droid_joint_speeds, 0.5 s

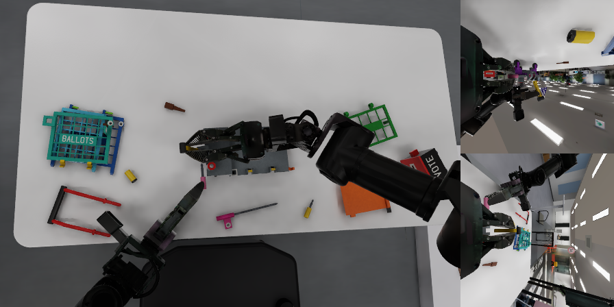R joints -62 -19 103 -61 -60 -25 37, 426 155 123, -7 97 -25, 100 7 0, 10. L joints 19 41 -28 -93 108 10 -38, 345 124 63, 75 -66 1, -1 0 100, 12. Camera 300 194 843, 15 -18 -97, -3 -98 18

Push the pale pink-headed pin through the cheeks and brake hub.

[0.05, 0.03, -0.02, 0.10, -0.01, -0.08, 0.06, 1.00, 0.00, 0.00, 0.00, 0.00, 0.00, 0.00, 0.00, 1.00]
